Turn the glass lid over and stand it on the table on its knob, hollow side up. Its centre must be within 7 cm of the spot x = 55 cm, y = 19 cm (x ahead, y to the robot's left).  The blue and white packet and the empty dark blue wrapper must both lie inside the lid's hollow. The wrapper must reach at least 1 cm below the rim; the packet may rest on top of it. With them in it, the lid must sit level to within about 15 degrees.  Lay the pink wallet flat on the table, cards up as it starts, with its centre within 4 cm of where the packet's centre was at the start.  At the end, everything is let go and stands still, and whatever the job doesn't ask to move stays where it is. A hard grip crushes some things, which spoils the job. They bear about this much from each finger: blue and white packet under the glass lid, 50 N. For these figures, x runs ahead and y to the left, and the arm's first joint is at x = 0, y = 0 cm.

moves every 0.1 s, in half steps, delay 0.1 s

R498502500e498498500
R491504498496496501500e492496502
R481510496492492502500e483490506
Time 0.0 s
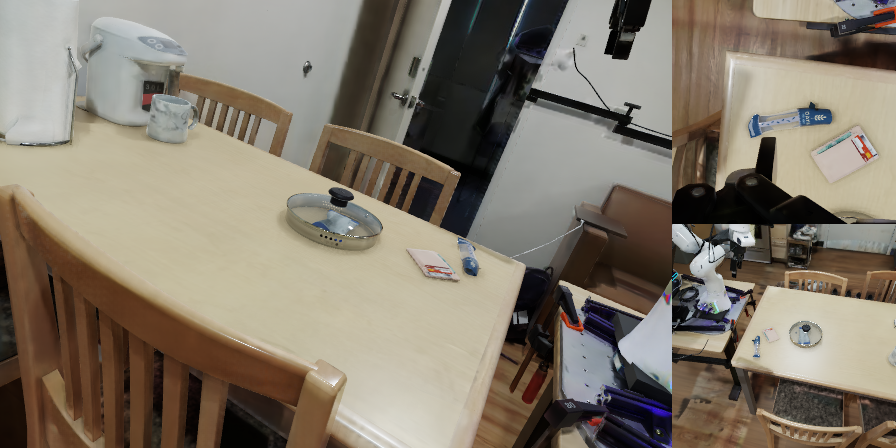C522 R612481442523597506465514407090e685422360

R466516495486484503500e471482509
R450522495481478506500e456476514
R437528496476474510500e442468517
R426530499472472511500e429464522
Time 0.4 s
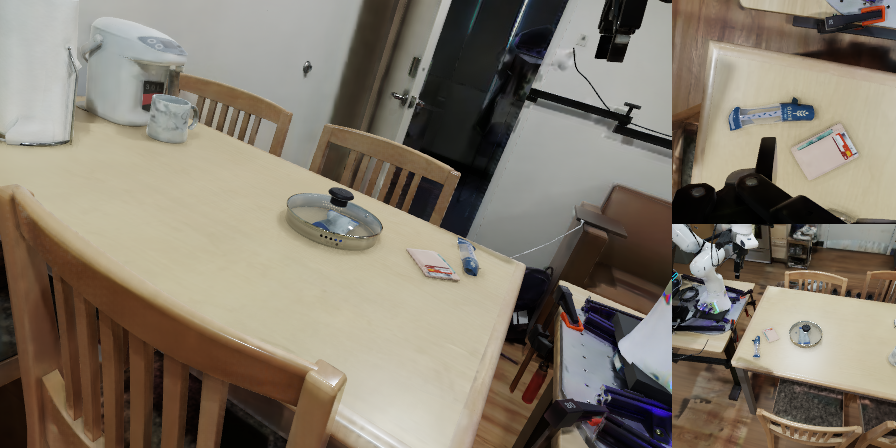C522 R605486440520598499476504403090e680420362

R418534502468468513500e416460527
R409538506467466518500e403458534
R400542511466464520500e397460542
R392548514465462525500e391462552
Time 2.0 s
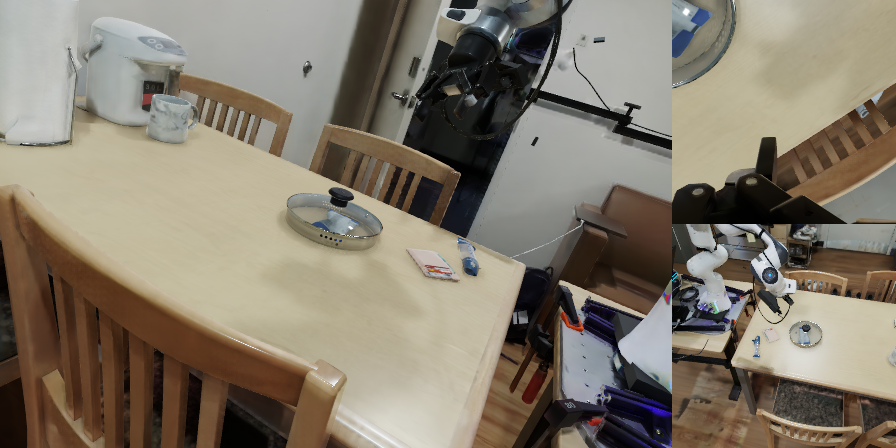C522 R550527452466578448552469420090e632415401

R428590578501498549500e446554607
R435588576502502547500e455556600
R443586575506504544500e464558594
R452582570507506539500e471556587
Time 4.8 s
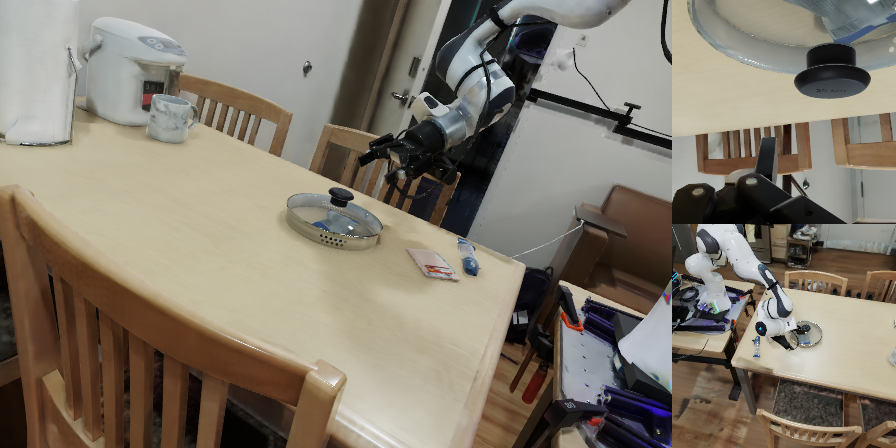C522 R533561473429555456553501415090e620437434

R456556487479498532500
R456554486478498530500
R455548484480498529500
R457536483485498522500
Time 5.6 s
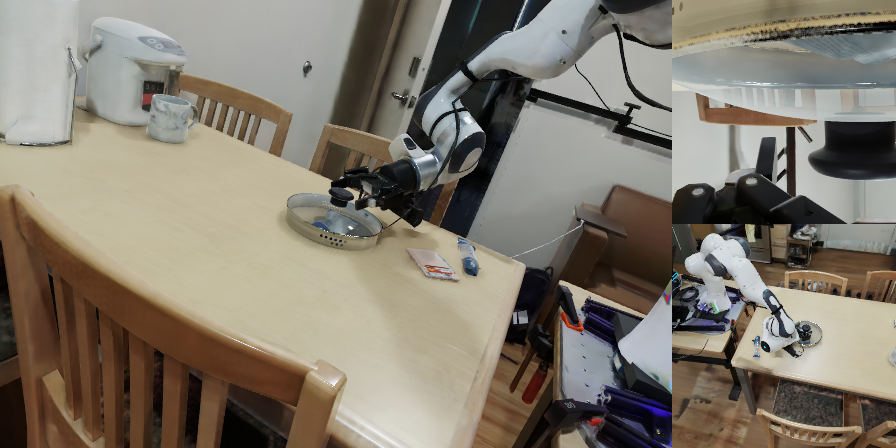C522 R522574468420534450553500415090e617454446

R495494495
R501494494
R503496493
R502496491
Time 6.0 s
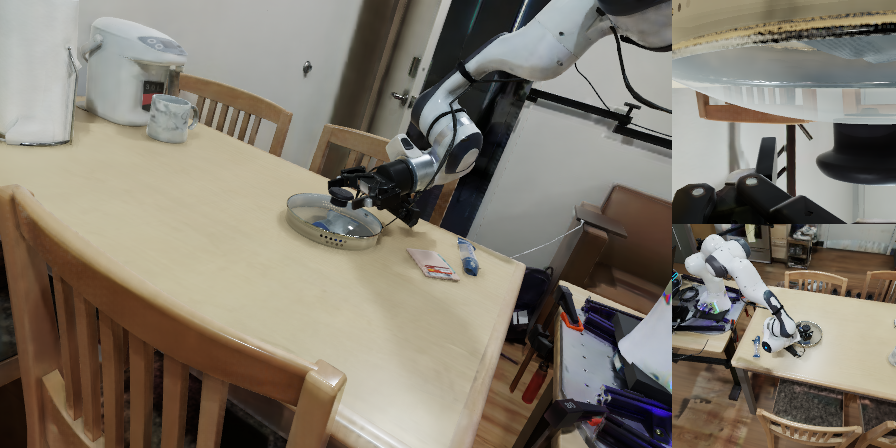C522 R521574468420533450553500415090e617455446

R503498493
R503500495500498500460
R504500499500500500460
R504502499500500498460e507500503
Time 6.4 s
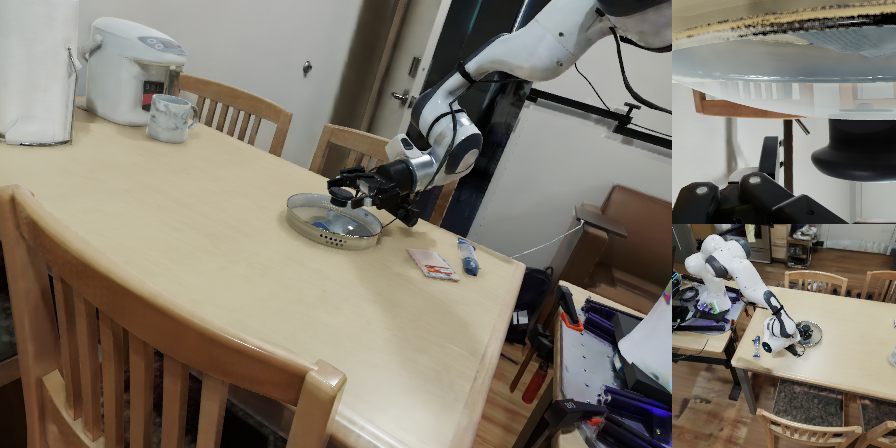C522 R521574467420532449554500416077e617455446

R504502499500500498460
R502500500500500498460
R502500500500500498460
R502500498500500498460
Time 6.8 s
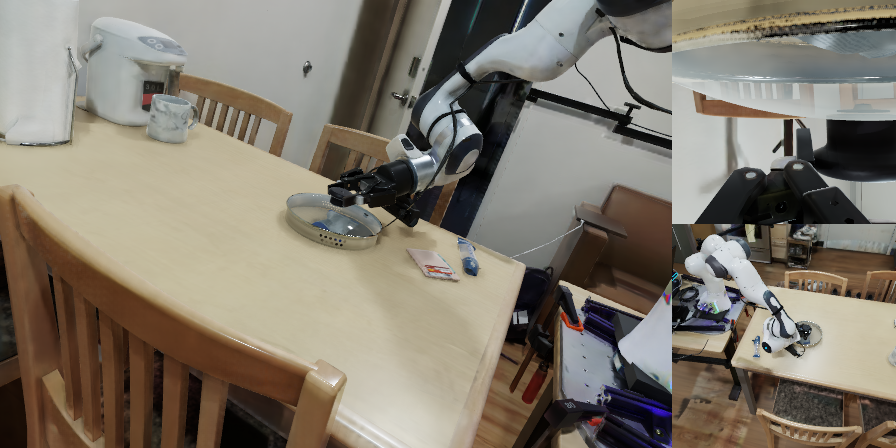C522 R521574468420532449553500415055e617455446

R502500498500500498460
R502500498500500498460
hold
hold
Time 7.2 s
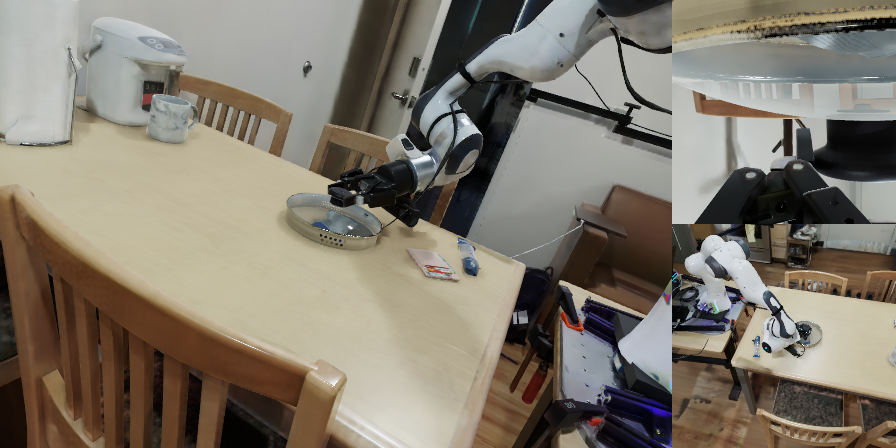C522 R521574468420532449554500416055e617455447

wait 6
R502492498
R502484498
R502460498
R502436498
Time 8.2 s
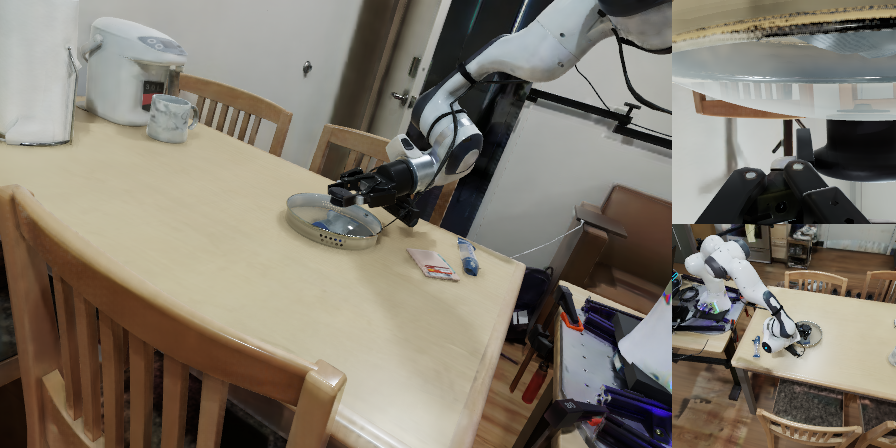C522 R521574468420532449553499415055e618454446

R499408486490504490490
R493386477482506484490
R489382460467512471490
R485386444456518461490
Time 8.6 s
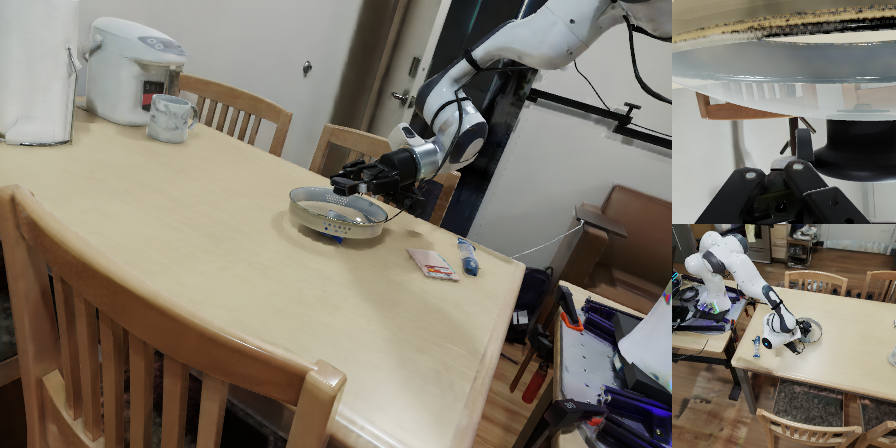C522 R520564466421534449550487414054e619447442

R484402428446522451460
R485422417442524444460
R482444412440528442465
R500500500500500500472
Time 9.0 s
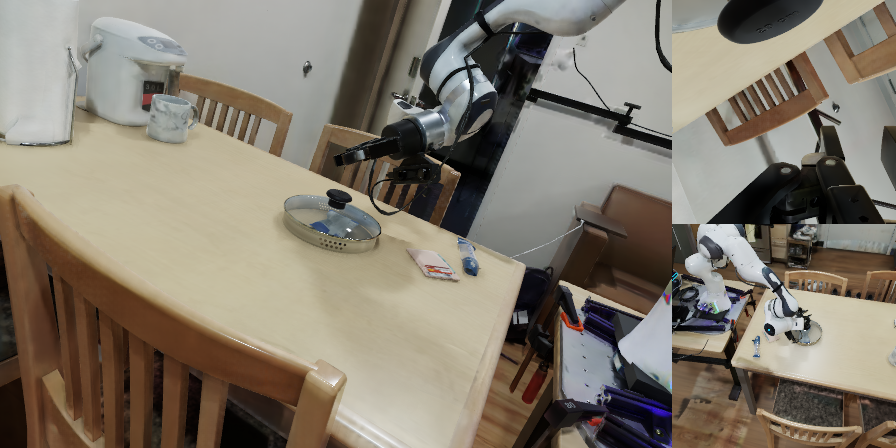C522 R517551456425539446532450419019e619437434

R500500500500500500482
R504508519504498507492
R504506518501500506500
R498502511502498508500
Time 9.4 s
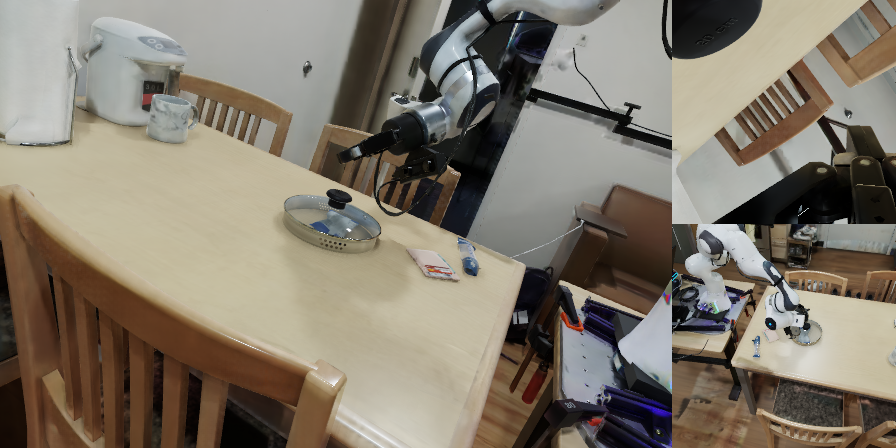C522 R518551455426541446530448420000e619435431

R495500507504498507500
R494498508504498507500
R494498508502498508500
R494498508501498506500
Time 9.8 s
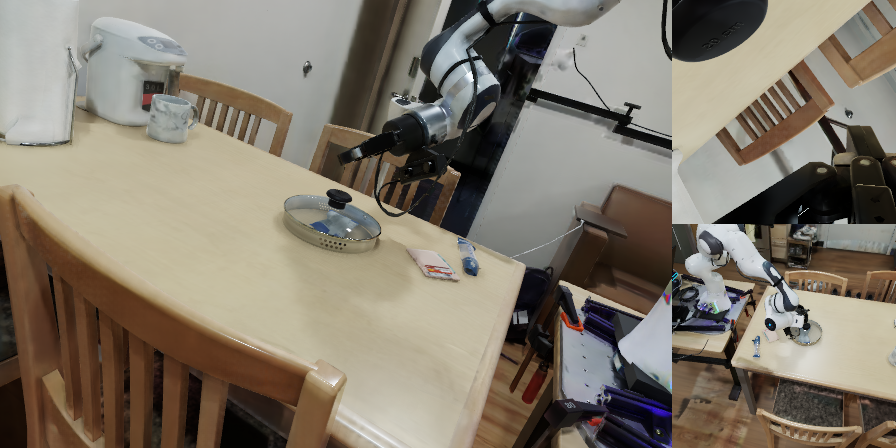C522 R518551455426540446531450419000e619435431

R493498506
R493498506
R492498502
R492500500
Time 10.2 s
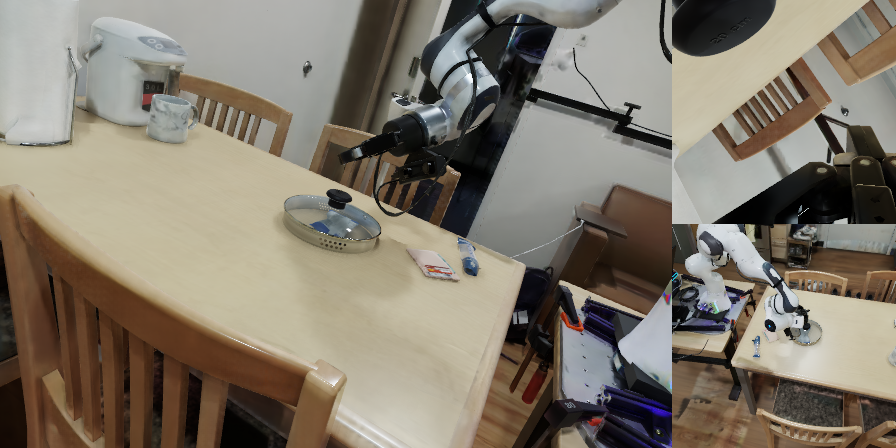C522 R518551456426539446533450420000e618436432

R494500499
R496500499
hold
hold
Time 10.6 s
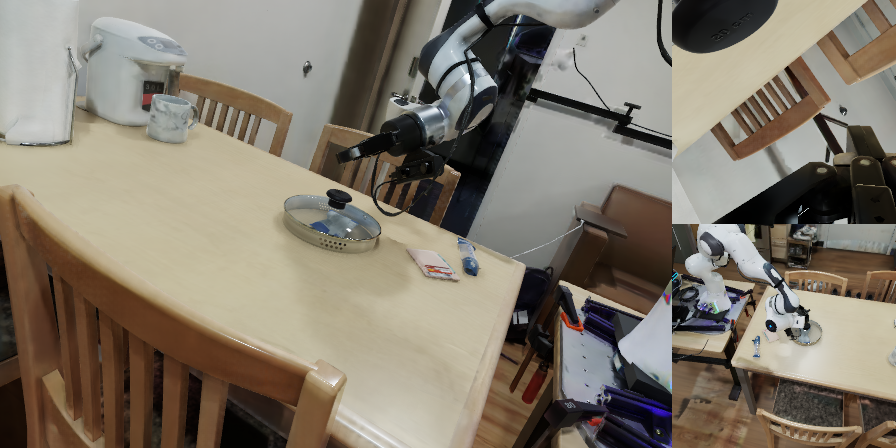C522 R517551455426539446533450420000e618436432

hold
hold
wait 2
R505502503502500502540
R508504506507498503540
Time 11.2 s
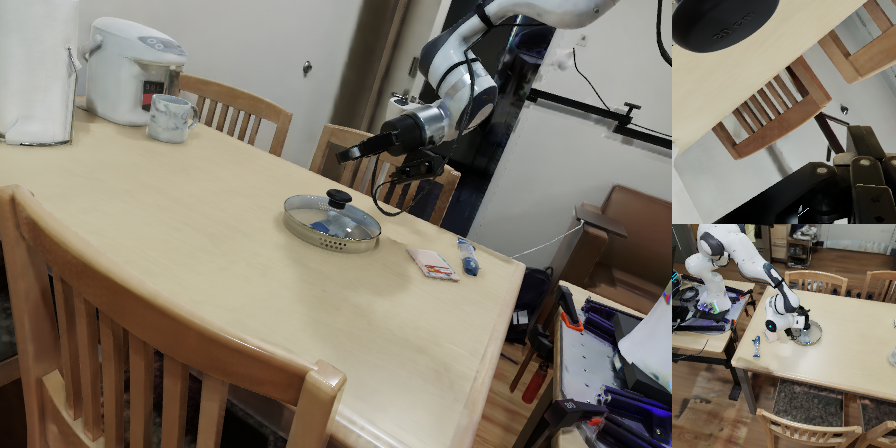C522 R517551456425539446533450419003e618436432

R516514517516494509540
R523522528525490513540
R532532540535486517540
R538540549541484519540
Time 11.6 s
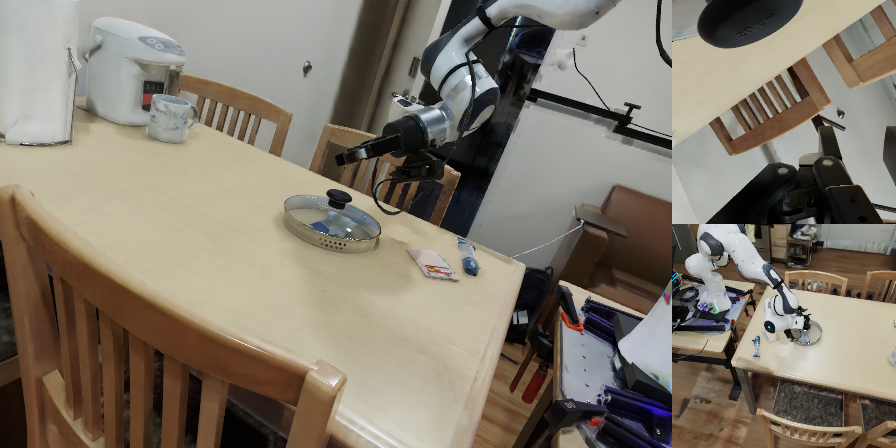C522 R519553459425540448538461416040e618437433

R543546554548480520540
R546550557550480519540
R543546554547480518532
R538542549542482515523
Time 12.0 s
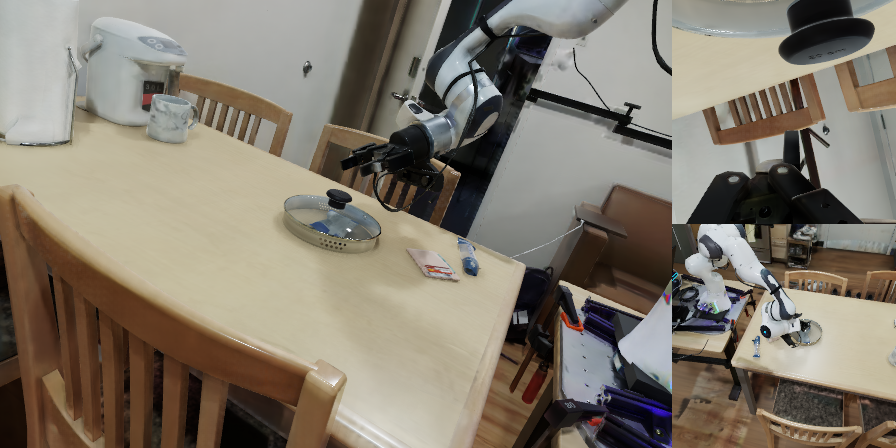C522 R525559466424543451548486413076e619439435

R529532536531486511514
R520526526524488507505
R514518515515492503500
R509512510510494500500
